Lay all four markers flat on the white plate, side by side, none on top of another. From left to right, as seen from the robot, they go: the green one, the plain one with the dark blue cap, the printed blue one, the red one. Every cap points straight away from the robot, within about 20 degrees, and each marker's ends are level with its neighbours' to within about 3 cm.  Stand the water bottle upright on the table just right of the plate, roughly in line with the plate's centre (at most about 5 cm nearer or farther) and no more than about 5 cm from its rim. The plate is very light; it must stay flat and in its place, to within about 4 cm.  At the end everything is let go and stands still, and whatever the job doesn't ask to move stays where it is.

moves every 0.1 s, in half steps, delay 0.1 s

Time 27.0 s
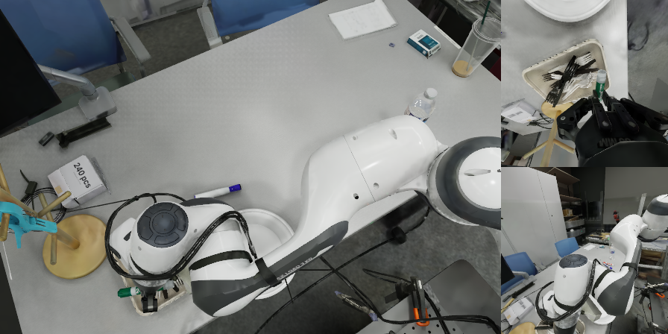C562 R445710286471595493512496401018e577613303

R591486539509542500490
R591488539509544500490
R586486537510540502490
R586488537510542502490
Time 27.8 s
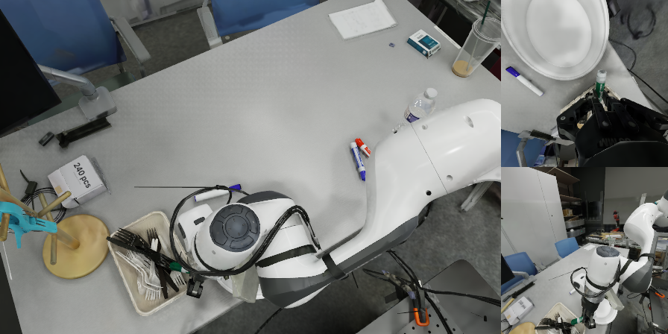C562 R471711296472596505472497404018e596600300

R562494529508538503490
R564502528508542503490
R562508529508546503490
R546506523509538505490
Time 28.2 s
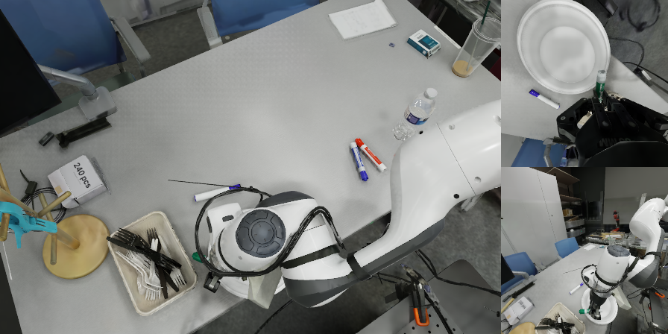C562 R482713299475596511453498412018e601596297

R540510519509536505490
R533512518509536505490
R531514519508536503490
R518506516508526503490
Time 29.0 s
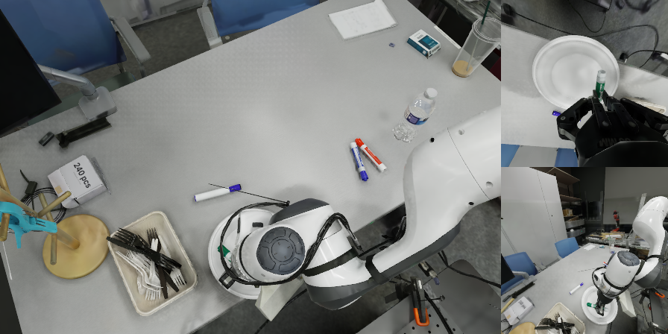C562 R491720301479596517431498428018e602593296

R500508513510518502490
R500508513510518502490
R499510512509516500490
R497504512509512500490
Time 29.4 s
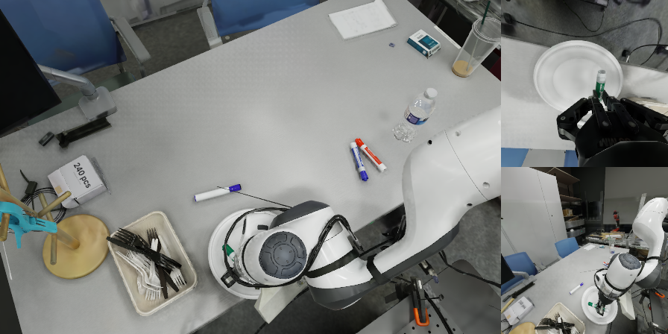C562 R493722302480596519425498434018e602594296

R492500512509508500490
R490494511510506502490
R488492512510504502490
R490492511510504502490
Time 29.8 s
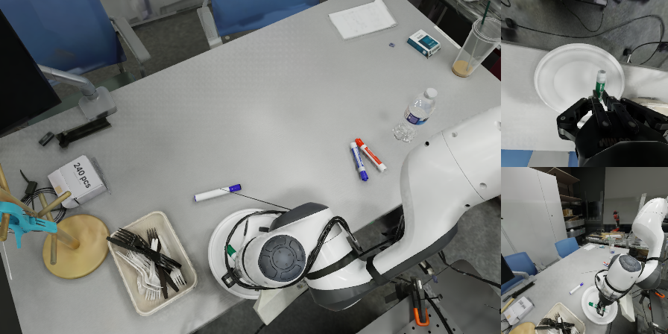C562 R493723302481596520424498436018e601594296

R490494511507504501490
R492494510507502501490
R493494510
R495494509
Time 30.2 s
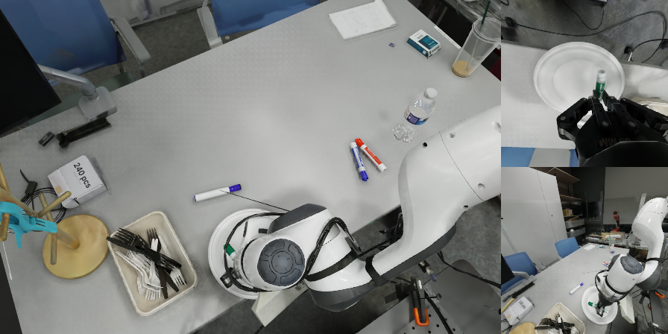C562 R492723302481596522423499436018e600593296

R497496508
R500498504
hold
hold
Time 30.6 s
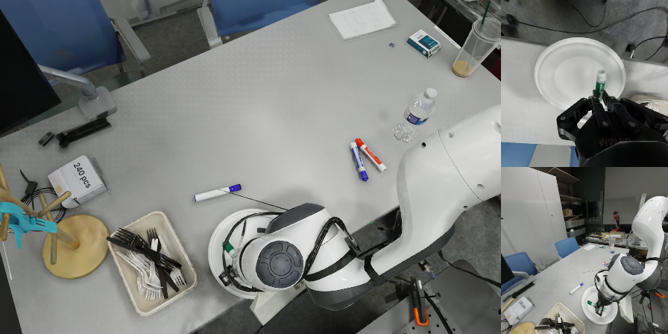C562 R492722303481595524423500437018e599593296

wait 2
R499516498
R499526498
R497534499
R492534497
R489532494
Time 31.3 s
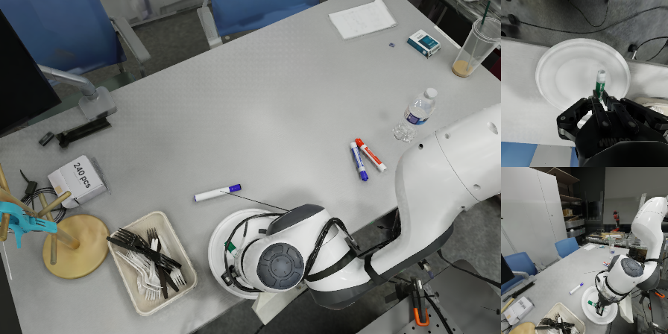C562 R493725304482595525423502437018e598593296

R486530493
R487530491
R488530492495500503490
R488528492495500503490
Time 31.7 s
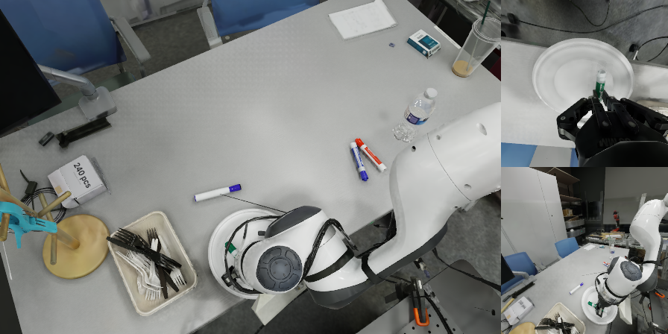C562 R493728304482595525423502436018e597595297

R488524492
R487518491
R489514490
R490512492
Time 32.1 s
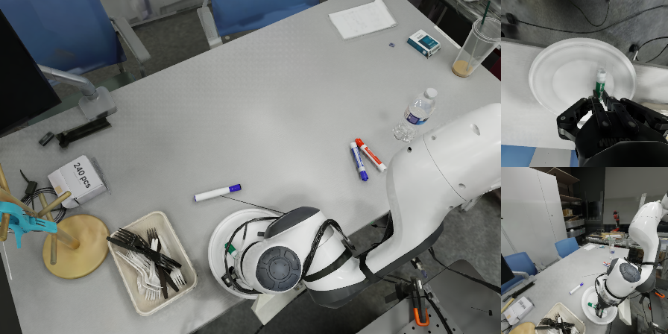C562 R493729304482595525423502436018e597597298

R490510492
R492510493
R493508494
R497504497
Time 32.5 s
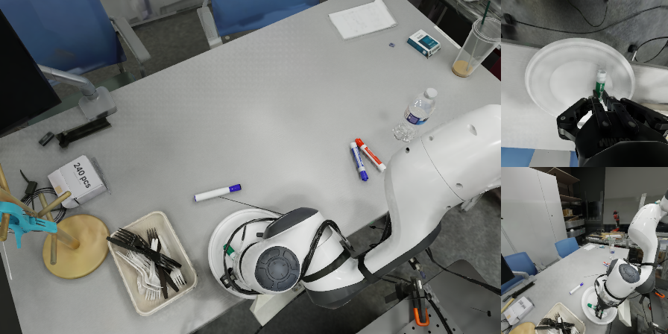C562 R492731303481595524423500437018e597598299

hold
hold
hold
R503498501
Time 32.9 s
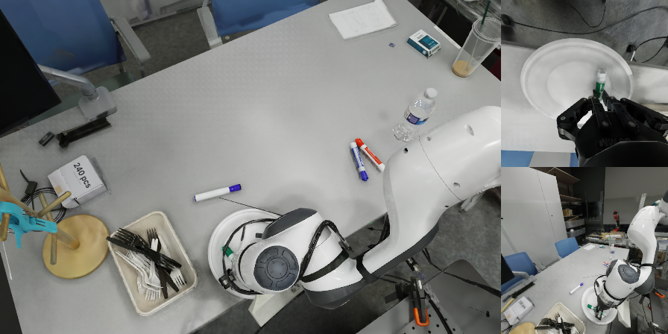C562 R491731303481595523422499437018e597600300

R503498501
R503498501
R503498501
R503498501
R503498501
R503498501
R503498501502500499514
R503498501500500500506
R503498501500500500506
hold
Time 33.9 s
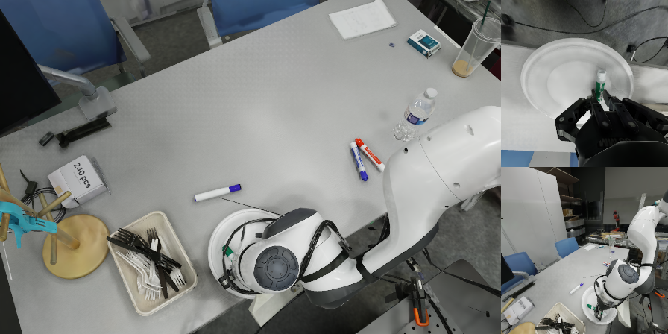C562 R491731303481595523423500437023e597600300

hold
hold
hold
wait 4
R501472497
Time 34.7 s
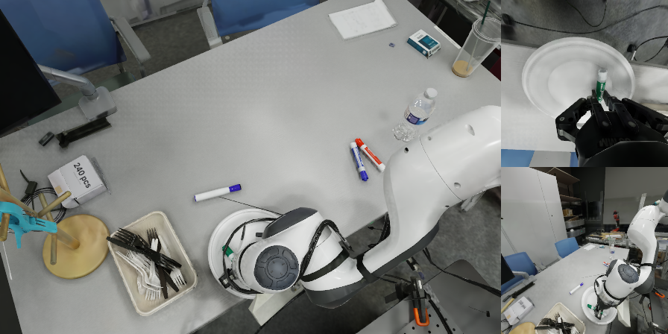C562 R491731304481595524422500437023e597598299

R501446497
R498432510497512499500
R497430521497524497500
R496446530496536495500
R495462533495546494500
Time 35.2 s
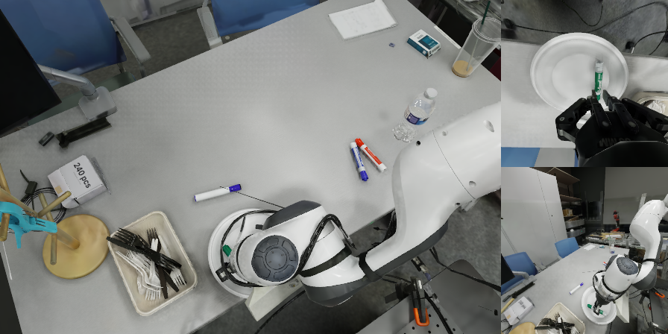C562 R491722306482596523418499443023e599595297

R490476536495554494500
R486482537493558494500
R482488537491560495500
R477490537491560495500
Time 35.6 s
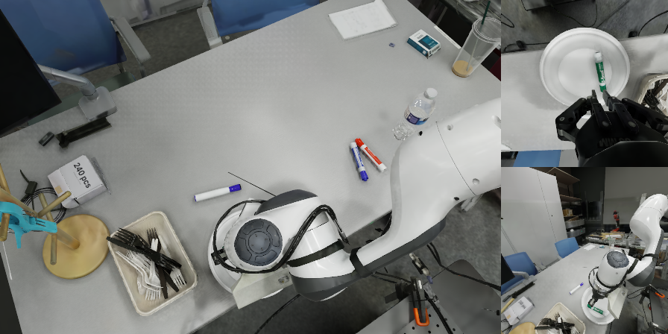C562 R491719312491597523406499465023e597592296

R477492537492562497525
R477494535490562498525
R477498535488562499523
R478502534487562500513
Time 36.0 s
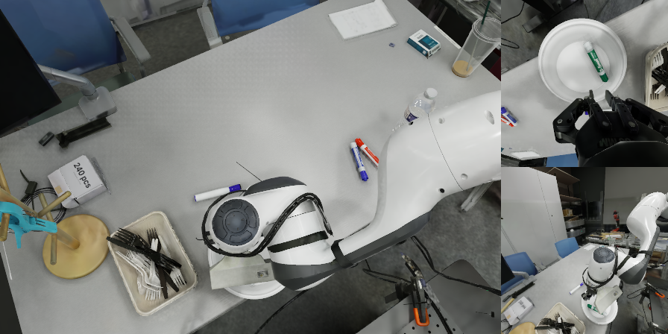C562 R489716318498597523400499492044e593592296

R478508534487562500500
R479514532485562500500
R479518530485562500500
R479520530483562501500
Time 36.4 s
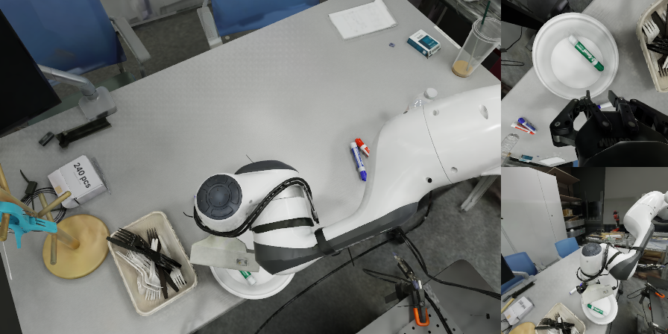C562 R488714325502598519402498520048e590594296

R476522529483562501500
R476522529483562501500
R478524528484562503500
R478524528484562503500
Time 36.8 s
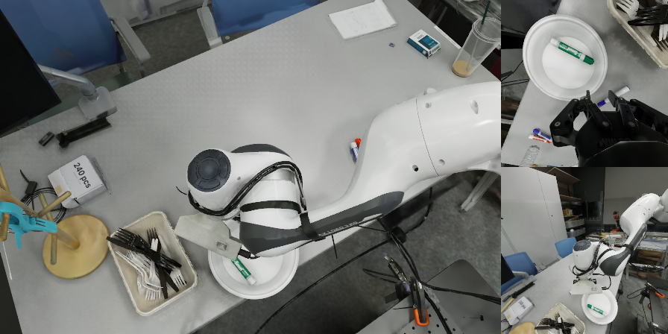C562 R486714331504599514412497547048e588596298

R480526527484562503500
R480526527484562503500
R480528527484562503500
R479528525484562503500
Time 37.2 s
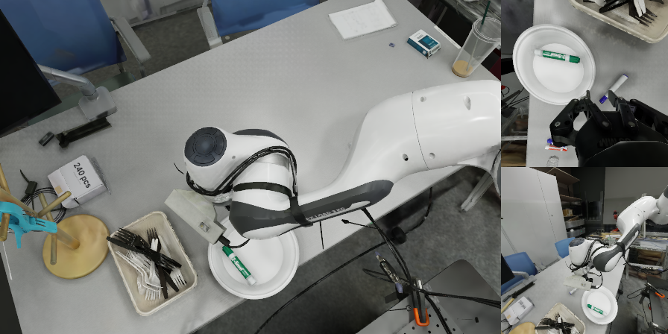C562 R484713337504599510428496569048e586599299

R479530525484562503500
R479530525485562505500
R479532525485562505500
R479534525485562505500
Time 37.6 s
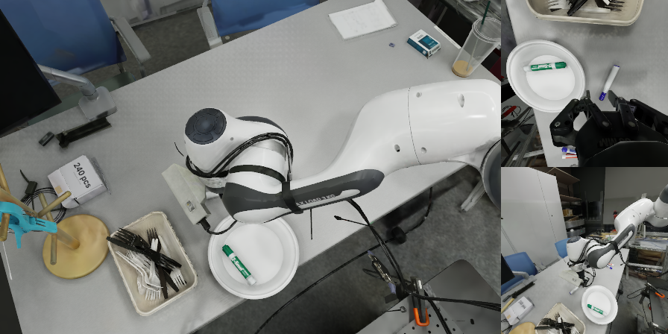C562 R482714343502600506450496587048e585601300

R477538526486548504500
R476540524488534503500
R478542519489524501500
R480542514489518501500
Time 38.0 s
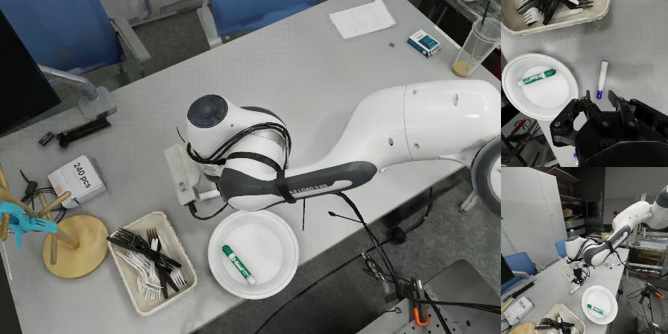C562 R481715348500600505466496594048e583604301

R480542509489514501500
R483540506488514499500
R485540505488512499500
R485538507488512499500
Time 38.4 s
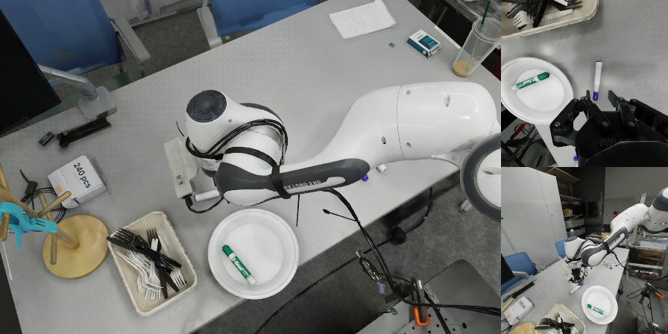C562 R479716351499600504469495595048e581607302

R488538503488512499500e469528505
R490536498490510498500e473526504
R492534493490508498500
R491530491490506498500
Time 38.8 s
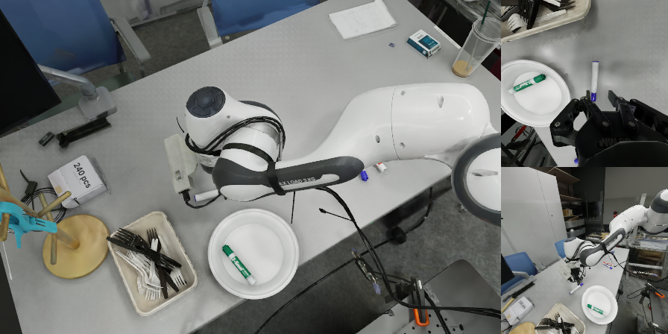C562 R479717353499600504471496596048e580608302

R492528488490506498500
R493528490490506498500
R494526492493504499500
R497522493495502498500
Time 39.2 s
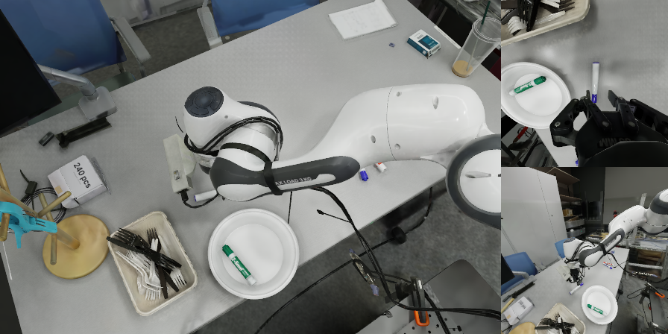C562 R478719352499600501473498596048e578609302

R500514496
R501504497
hold
R503494501
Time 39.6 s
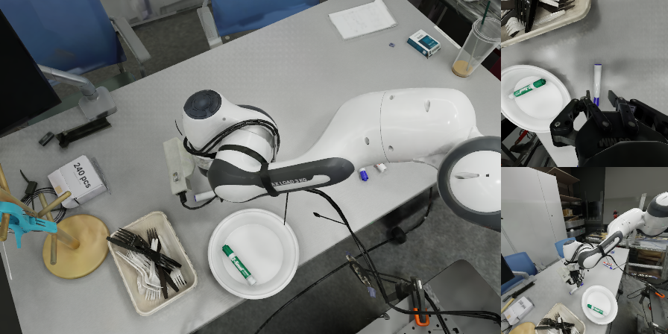C562 R478722352500600500474500597048e577611303

R502492499
R501494497
R501494497
R501494497
R501496497
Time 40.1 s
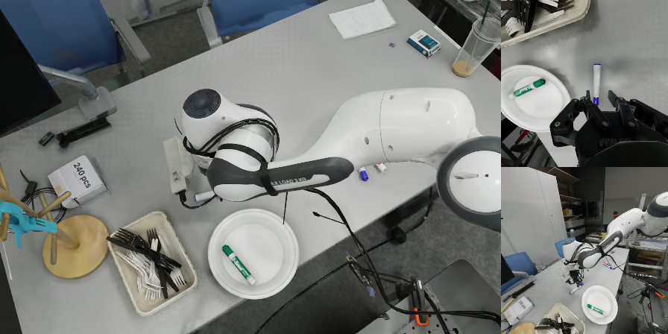C562 R478721352500600500474500597048e577611303

R504496498
R504498500
R504498500
R504498500e488474488
R504498500e469454475
R503498503e451436461
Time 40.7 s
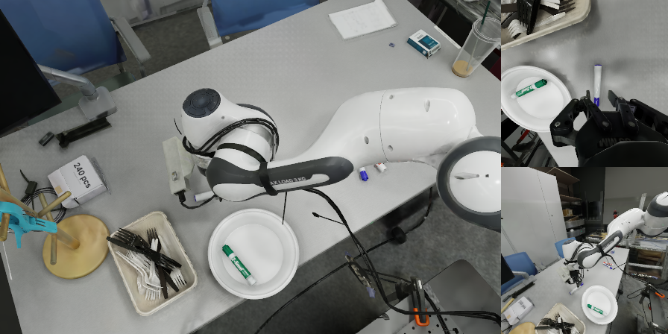C562 R478722351500600497475503597048e575609301

R502496508506498499500e437428450
R501492506506498499500e432428443
R501492502e430434440
R504498500e432446439
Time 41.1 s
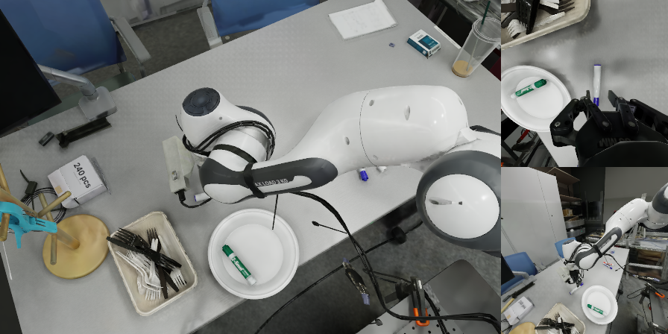C562 R477720352500600500474501597048e567601295

R505504497e432458439
R505510497e431470442
R502514495e431480442
R498512496
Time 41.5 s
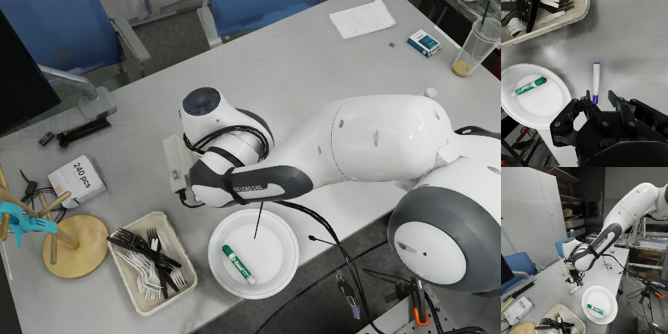C562 R479720352501600500474500597048e558594287

R494508496
R493504499
hold
R499500503
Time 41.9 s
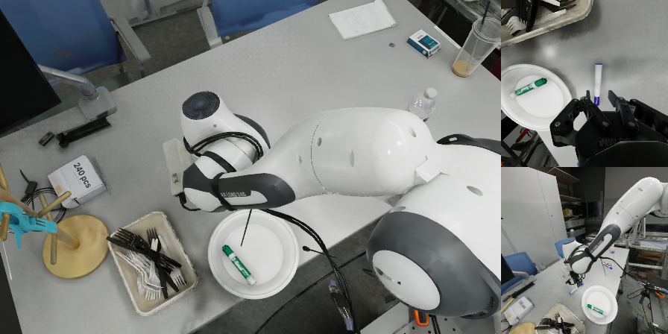C562 R478721351501600500474500596048e553593283

R496498502
R496498500
R495498498
R495498498
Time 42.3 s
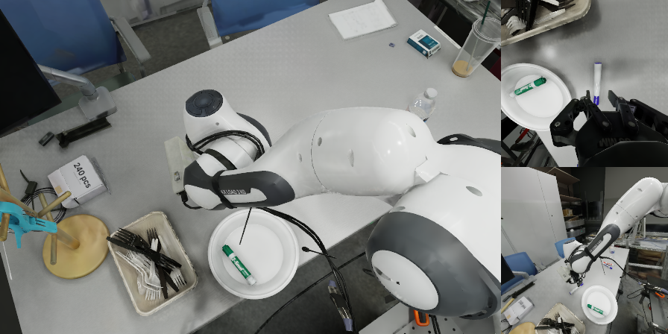C562 R478721352500600500474500596048e553593283

hold
hold
hold
hold
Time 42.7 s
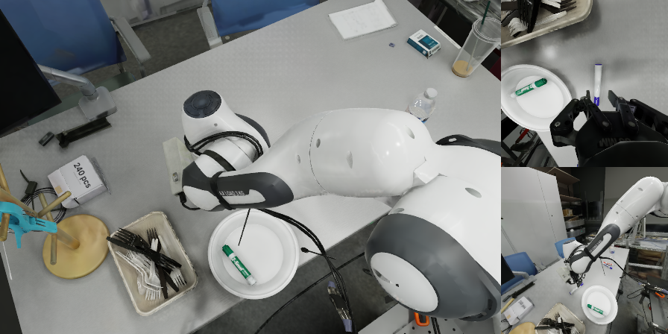C562 R478721351500600500473500596048e553593283

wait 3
R498518501
R498534501
R498546501
R496552502
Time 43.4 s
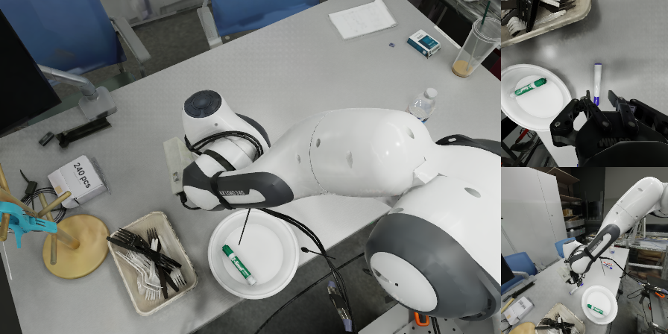C562 R478722351500600499474501596048e553594283

R494550505
R493544508
R491538509
R489534510
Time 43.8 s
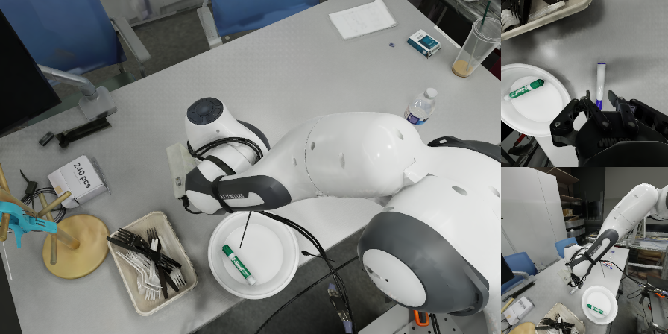C562 R479727351501600499474501596048e552596284

R489534510
R489532510503498501500
R491528509
R491522509
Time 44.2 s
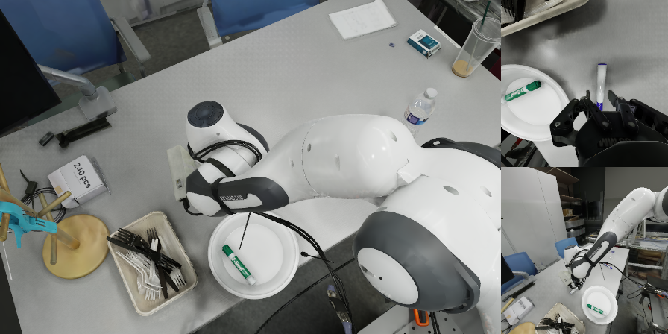C562 R478730351500600499474501596048e551598285

R493518510
R493516510
R493514510
R493514510
R494514507
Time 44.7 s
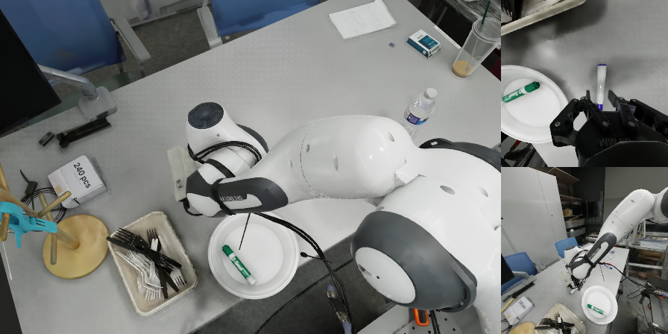C562 R478731351500600499474501597048e551599285

R496512506
R498508505
hold
hold
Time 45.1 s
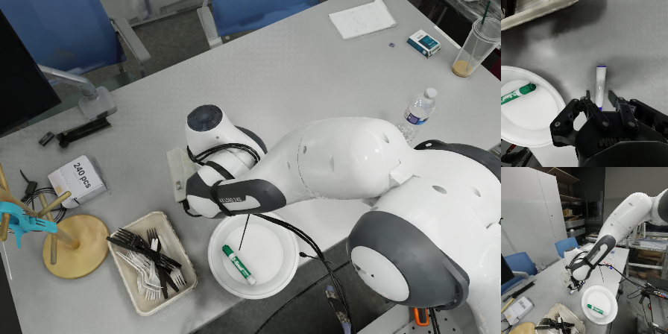C562 R477733352500600500473500596048e550600286

R500496500
R502496499
R503496497
R503498497
